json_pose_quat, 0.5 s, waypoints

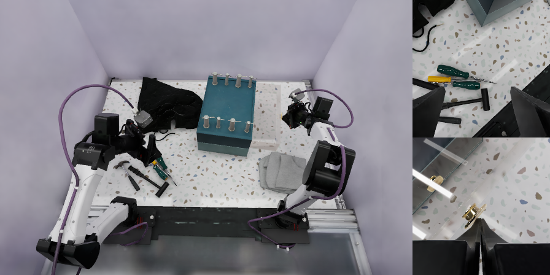R 417 -340 127, 72 47 -50, 54 -84 -1, 0. L 200 201 243, 53 -57 -63, -62 -77 17, 86. Camera -184 -15 979, 50 2 -87, 2 -100 -1
{"right": {"position": [0.417, -0.340, 0.127], "rotation": [0.145, -0.832, -0.243, -0.478], "gripper": 0.000}, "left": {"position": [0.200, 0.201, 0.243], "rotation": [0.213, 0.863, -0.266, 0.372], "gripper": 0.086}}

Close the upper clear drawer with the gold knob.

{"right": {"position": [0.426, -0.280, 0.137], "rotation": [0.131, -0.835, -0.225, -0.484]}, "left": {"position": [0.201, 0.201, 0.243], "rotation": [0.215, 0.864, -0.267, 0.368]}}
